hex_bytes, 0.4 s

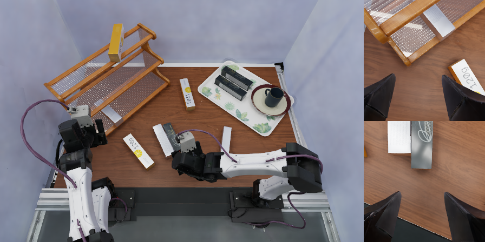R 25 867 309, -31 70 64, 90 -1 44, 66. L -347 792 390, -15 57 81, 98 0 18, 69. Camera 966, 1 87 49, 100 -1 0

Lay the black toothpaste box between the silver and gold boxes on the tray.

6A97FD9947E780780C3C2800800800800800800307
